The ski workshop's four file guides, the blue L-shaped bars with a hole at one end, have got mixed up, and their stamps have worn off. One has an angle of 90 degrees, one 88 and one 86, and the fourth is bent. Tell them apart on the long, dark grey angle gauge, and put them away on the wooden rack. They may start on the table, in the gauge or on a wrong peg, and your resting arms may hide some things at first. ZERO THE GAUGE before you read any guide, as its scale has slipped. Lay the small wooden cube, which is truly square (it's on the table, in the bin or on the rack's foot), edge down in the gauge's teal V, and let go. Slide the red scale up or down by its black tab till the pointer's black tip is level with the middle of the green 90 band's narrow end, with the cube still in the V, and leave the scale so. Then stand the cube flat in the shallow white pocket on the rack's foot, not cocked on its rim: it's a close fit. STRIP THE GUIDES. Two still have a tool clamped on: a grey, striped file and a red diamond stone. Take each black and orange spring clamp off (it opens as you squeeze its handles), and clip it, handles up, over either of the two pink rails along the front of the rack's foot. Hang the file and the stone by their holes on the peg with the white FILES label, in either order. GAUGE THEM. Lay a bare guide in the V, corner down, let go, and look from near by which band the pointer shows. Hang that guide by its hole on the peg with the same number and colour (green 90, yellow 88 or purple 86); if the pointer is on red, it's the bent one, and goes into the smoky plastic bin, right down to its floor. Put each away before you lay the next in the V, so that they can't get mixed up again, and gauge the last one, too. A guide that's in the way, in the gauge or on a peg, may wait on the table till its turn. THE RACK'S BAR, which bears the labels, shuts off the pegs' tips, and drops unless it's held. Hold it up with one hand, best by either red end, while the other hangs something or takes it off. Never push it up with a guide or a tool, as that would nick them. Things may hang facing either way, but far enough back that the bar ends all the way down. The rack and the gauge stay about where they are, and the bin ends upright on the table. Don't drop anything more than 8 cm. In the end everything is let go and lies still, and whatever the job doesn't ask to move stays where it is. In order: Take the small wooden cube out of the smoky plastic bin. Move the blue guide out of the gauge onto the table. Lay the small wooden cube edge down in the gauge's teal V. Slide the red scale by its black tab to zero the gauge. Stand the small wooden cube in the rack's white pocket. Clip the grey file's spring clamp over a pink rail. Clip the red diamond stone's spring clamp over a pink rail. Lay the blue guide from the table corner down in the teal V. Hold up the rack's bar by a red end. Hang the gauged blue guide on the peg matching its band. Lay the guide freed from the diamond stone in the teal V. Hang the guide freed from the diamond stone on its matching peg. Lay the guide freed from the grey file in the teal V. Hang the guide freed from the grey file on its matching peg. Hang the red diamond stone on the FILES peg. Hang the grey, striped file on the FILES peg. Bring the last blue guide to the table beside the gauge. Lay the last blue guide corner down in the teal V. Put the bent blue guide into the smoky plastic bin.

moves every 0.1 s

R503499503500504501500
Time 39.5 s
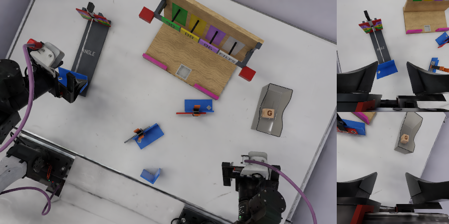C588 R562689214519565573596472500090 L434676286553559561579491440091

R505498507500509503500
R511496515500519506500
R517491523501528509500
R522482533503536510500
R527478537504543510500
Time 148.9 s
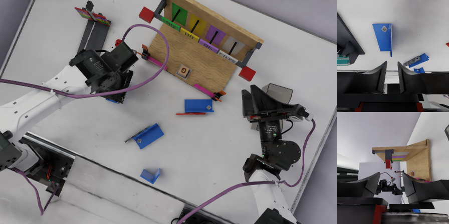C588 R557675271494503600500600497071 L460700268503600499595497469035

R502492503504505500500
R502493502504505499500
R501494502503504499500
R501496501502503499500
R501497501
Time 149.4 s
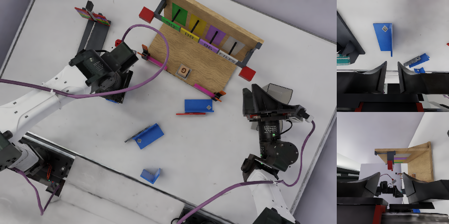C588 R558674272499500600500600500071 L459700268503600499595497469035

R501498500
hold
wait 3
L500508499
L500516499
L500524500
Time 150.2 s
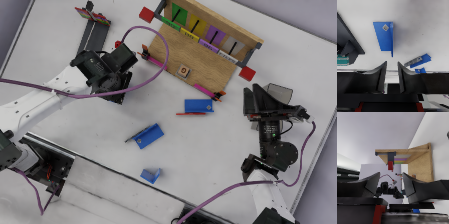C588 R558674272500500600500600500071 L458702267501600497595498469035

L502528502
L504529505
L505530505
L505523505
L506515505
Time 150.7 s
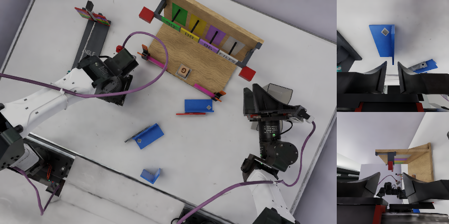C588 R558674272500500600500600500071 L458710267501600497595498469035

L505509505
L505507504
L503507503
L503506502
L502506502
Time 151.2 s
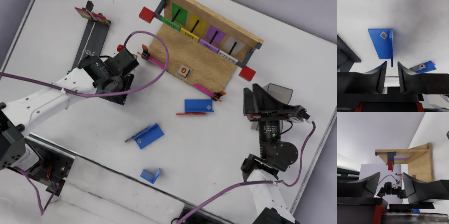C588 R558674272500500600500600500071 L459711268503600499595497469035

L501505501
L500502501
hold
hold
hold
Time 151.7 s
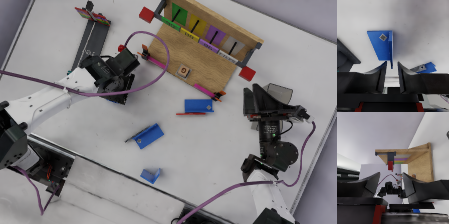C588 R558674272500500600500600500071 L459712268503600498595497469035

L500500499500499500465
L500500499500499500465
L500500500500499500478
L500499500
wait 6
L500490500
L500481500
L499471500500500501496
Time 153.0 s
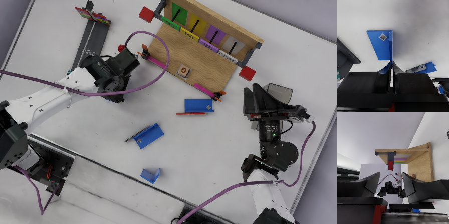C588 R558673272500500600500600500071 L459712268502600498595498469005

L500461501501501500496
L497457505505506500496
L492457507508510500496
L482458511513519503496
L474459514516526505496
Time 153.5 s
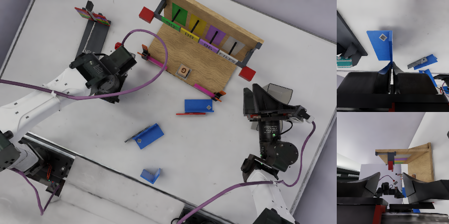C588 R558673272499500600500600500071 L455702268499600502592501462005

L467459517520534508496
L461459518523540510496
L455463517524544513496
L454466519525545514496
L456470524526546514496
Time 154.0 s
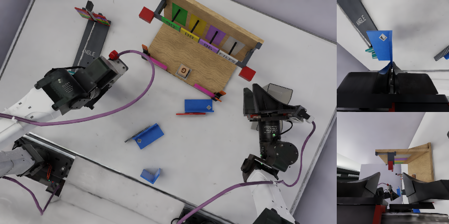C588 R558673272499500600500600500071 L440690271495597525567522429005

L460473527527546513496
L462476529528547513496
L464478531529547513496
L467480533529544512496
L471480534528542511496
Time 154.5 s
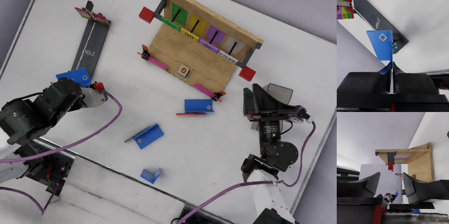C588 R558673272499500600500600500071 L423687273504587549520547414005

L479480533526538510496
L485481531524535509496
L493485527520531507496
L498489524518528505496
L504496521515522503496
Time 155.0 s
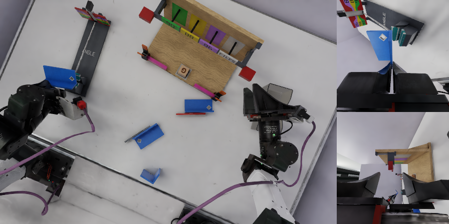C588 R558673272499500600500600500071 L412688278513578561487563423005

L508501518512517501496
L512504516510512499496
L512504516509508498496
L512497516509506497496
L510490516509504496496
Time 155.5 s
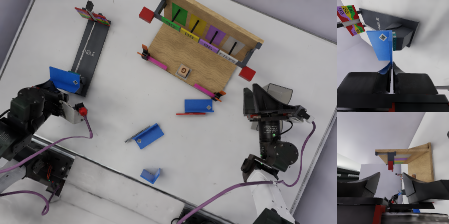C588 R558673272499500600500600500071 L412695279518577561477564426005

L510485515509503496496
L509484514509502496496
L508486512508502497496
L507487512507502497496
L506488510506502497496
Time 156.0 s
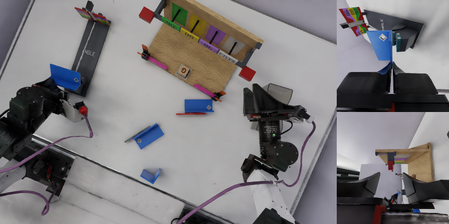C588 R558673272499500600500600500071 L413693281520574564477567430005

L505490508505501498496
L503493505503501498496
L502495503
L501497501
hold
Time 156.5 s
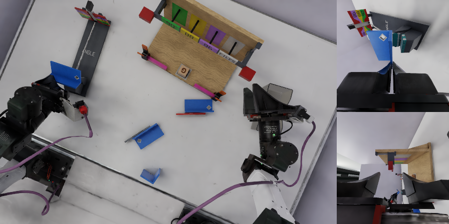C588 R558673272499500600500600500071 L414692282522572566477570432005

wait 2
L500504501
L499509501
L499515501
L499521499
L499525498
L499523498
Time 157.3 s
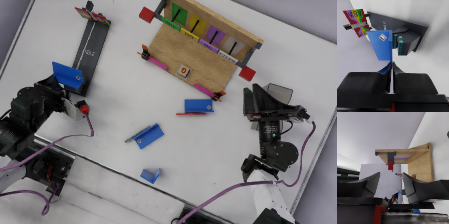C588 R558673272499500600500600500071 L414696283522571566478570432005

L500516499
L500510499
L500506500
L499506499
L499507498499499501524
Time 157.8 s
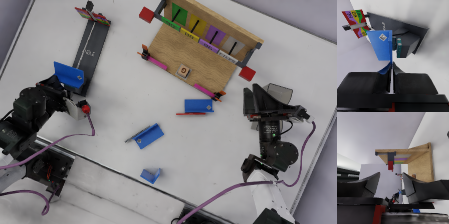C588 R558673272499500600500600500071 L414697283523570567478571433006

L498508497499499501524
L498508497499499501521
L497508496
L498506496
L498504497
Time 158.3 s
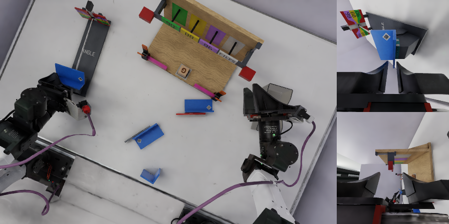C588 R558673272499500600500600500071 L414698283523570568478571433027

L498503498
L499503498
L499502498
L500501498
hold
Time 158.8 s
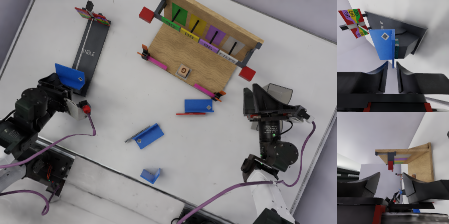C588 R558673272499500600500600500071 L414699283522570568478571433027

hold
hold
hold
hold
hold
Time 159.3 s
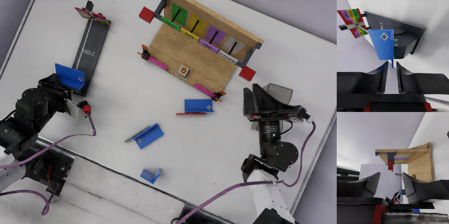C588 R558673272499500600500600500071 L414699283521571567478570432027

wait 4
R499500505
R498499509
R497498514501499500500
R496498519
R497499522
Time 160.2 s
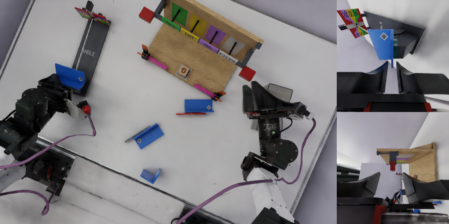C588 R557671274497497600501600503071 L414699282521571567478570432027

R498504523
R500507522498501501479
R502509521497502501479
R503509516497502501460
R504510512497502501466
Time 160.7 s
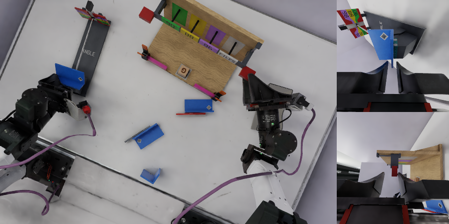C588 R555671279496497600502600503034 L414699282521571567478570432027

R504510509497502501474
R503507508498502501492
R503502508
R503501508
R503500507
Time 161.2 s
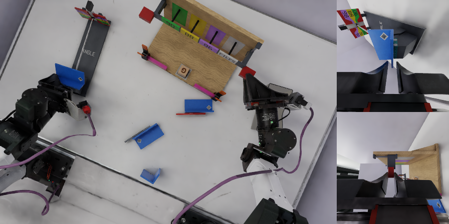C588 R556673281496499600501600501018 L414699282521571567478570432027

R503500505
R502500502
R501493501
R501486500
R500478500
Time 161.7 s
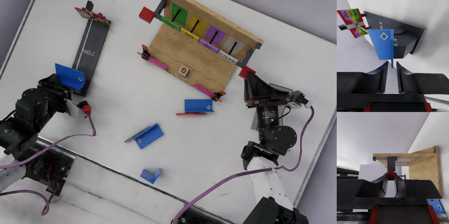C588 R557673282498500600500600500017 L414699282521571567478570432027

R499470498
R498465497
R498460497504500499500
R498465497505499498500
R498471497505499498500
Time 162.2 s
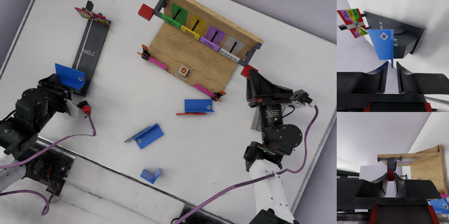C588 R557668282498503600499600497017 L414699282521571567478570432027

R498476497504499498500
R498478496504499498500
R498478496505499498500
R498477496505499498500
R498479496505499498500
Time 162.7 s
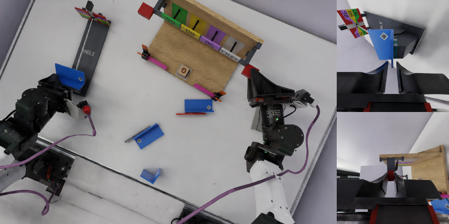C588 R557666282499502600500600498017 L414699282521571567478570432027

R498484497504499499500
R499491498
R500498499
hold
hold
L500501501500498502500
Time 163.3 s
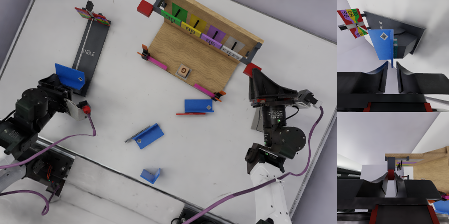C588 R557662282499499600501600501017 L414699282521571567478570432027

L501501501501497504500
L501502501502495505500
R498502500 L499500503503493505500
R498502500 L497498504503493502500
R499503500 L496496505503494501500
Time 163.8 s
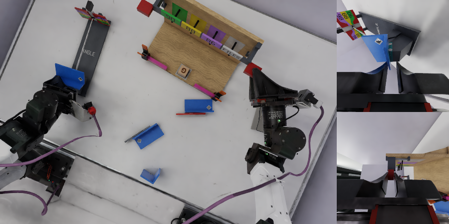C588 R557662282499498600501600502017 L415701281516573567475568431027

R500503500 L497494505503495499500
R500504500 L498494505503496499500
R499504500 L499495504503497499500
R499504500 L500495504502498499500
R499504500 L501496503
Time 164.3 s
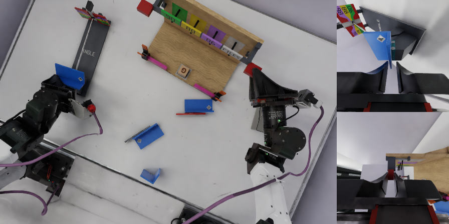C588 R556662282499498600501600502017 L414700282513571569478570432027

R499504500 L501498502
R499504500 L501499501
R499503500
R500504500
R501503500
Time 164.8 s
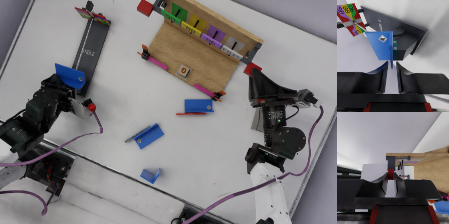C588 R556662282498498600501600502017 L414700283513571569478570432027

R501503500
R501503500
R501503501
R501503501
R502503500
R502502500
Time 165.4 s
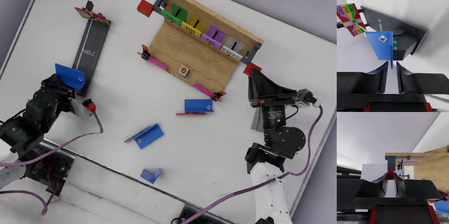C588 R556662282497498600500600502017 L414700283513571569478570432027

R502501500
hold
L500500500500500500473
L500500500500500500473
L500500500500500500483
hold
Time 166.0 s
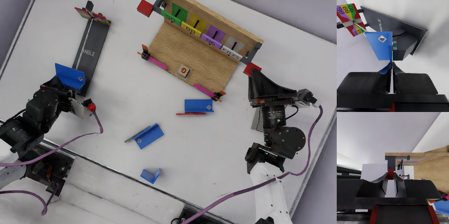C588 R556662282497498600500600502017 L414700283513571569478570432005

hold
hold
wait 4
L500492500
L500484500
L503476501501500498496
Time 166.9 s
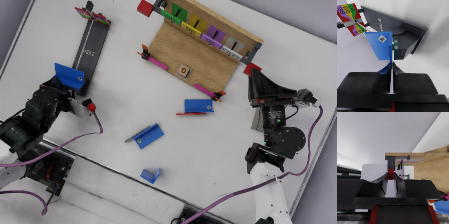C588 R556662282497498600500600502017 L414698283513571569478570432005

L505471501501499496496
L511476500502497492496
L516482498501495489496
L528483499503491481496
L538479502505487474496
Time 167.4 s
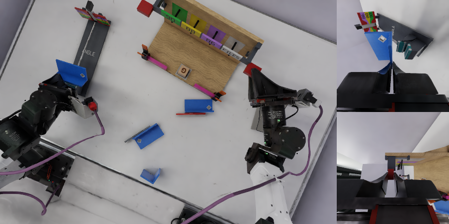C588 R556662282497498600500600502017 L422689283521566572489575434005

L556479507505484467496
L570478512506483462496
L581481515505483460496
L584482517505483459496
L586481518505484458496
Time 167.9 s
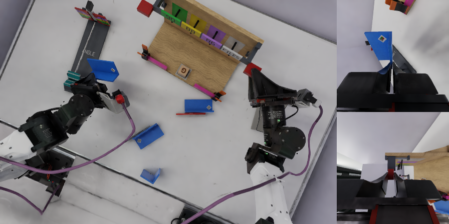C588 R556662282497498600500600502017 L450687284533558575522572434005

L587480519504484457496
L588478519504485457496
L588477519504486457496
L588479518503486456496
L587481517502487455496
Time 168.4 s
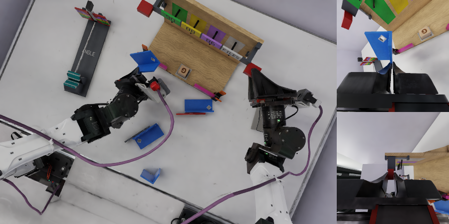C588 R556662282497499600500600501017 L484686289544541579557555439005

L577488515499488453496
L567492513497490451496
L551495511496492453496
L541494511496493456496
L535490512497495463496
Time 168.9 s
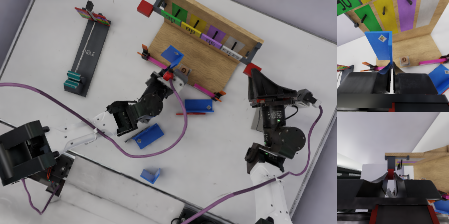C588 R556662282497499600500600501017 L506692292551526582580520444005

L532485514499497468496
L528482519500498476496
L524483522501499483496
L518486521501500488496
L511488520502500492496
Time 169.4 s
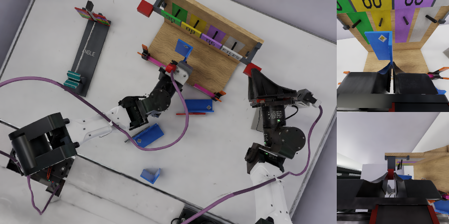C588 R556662282497499600500600501017 L515691296554517583584502445005

L506492517501500494496
L504493514501500496496
L505492513502500496496
L504493512502500497496
L503494511501500497496
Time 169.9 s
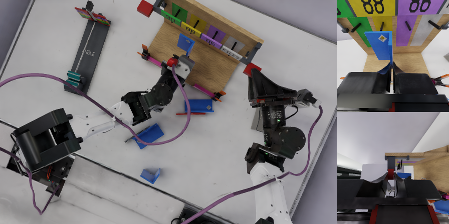C588 R556662282497499600500600501017 L517690300553515583584501446005

L501495509
L500494507
L500494506
L500495506
L500494506
L500495505
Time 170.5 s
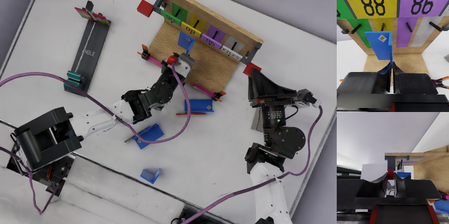C588 R556662282497499600500600501017 L517690301554515583584500446005

L500496504
L500497501
L501497500
L501497500
hold
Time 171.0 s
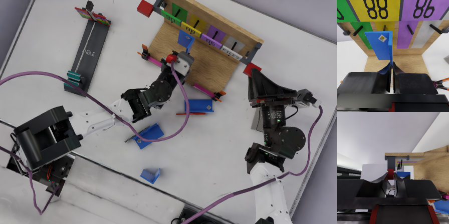C588 R556662282497499600500600501017 L517689302554514583584499446005

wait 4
L500501501
L500501502
L501501503
L501501504
L501502504
L501503504
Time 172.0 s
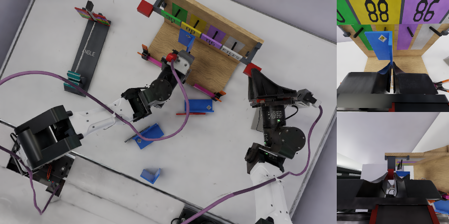C588 R556662282497499600500600501017 L518689303554513583584499446005

L502503504
L502503504
L501503503
L500504502
L500504502
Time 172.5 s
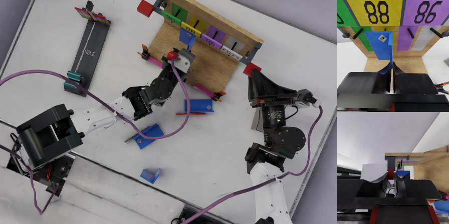C588 R556662282497499600500600501017 L518689304554513583584498446005

L501504502
L501503502
L500503501
L499503501
L499503500
L499503500
L499503500
L499503500
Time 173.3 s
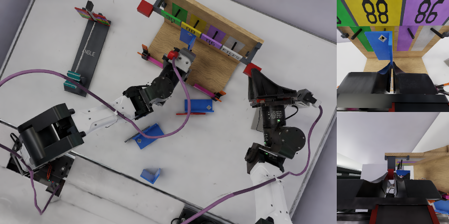C588 R556662282497499600500600501017 L519689304554513583584498446005

L499502500
L499502500
hold
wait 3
L501500501
L502500503
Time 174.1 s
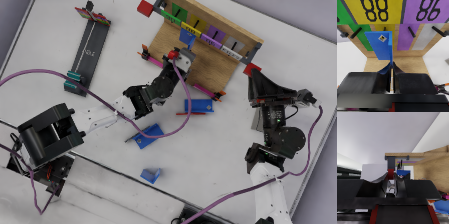C588 R556662282497499600500600501017 L519690304554514583584499446005

L503500505
L504501507
L506502509501501500496
L507502512
L508503514502501499496
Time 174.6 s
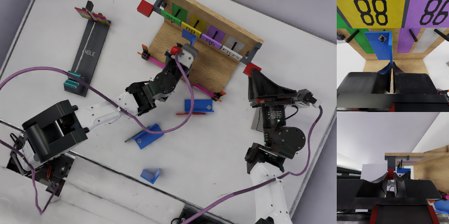C588 R556662282497499600500600501017 L521690308554513583584498446005

L508502515
L509502514503501499496
L508502513503500500496
L505501509
L502500505
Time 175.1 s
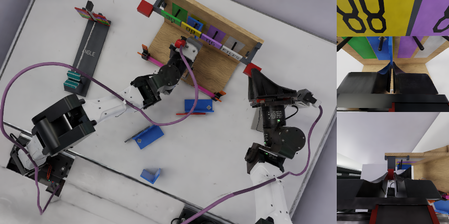C588 R556662282497499600500600501017 L524691313554511583584498446005

hold
hold
hold
L500499500501500500515
L500499500501500500515
L500499500501500500514
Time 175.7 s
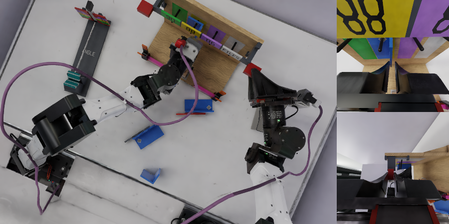C588 R556662282497499600500600501017 L524691313554510583584499445018

hold
hold
L500502499
L499503499
L499503499
L500502499
L499503499
L499503500
L499503500
L500503499
L499503500
L500502500
L500502499
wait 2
L495500492
L491499484
L485497471499502502500
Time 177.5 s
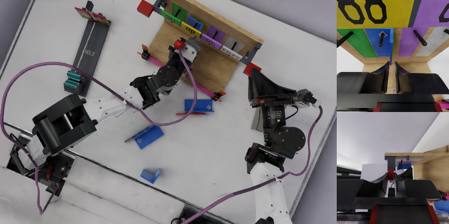C588 R556662282497499600500600501017 L522695312554512583584500445019

L481489462498503502500
L486469446495512507500
L492454435491519511500
L494457429486526518500
L494472425483530525500
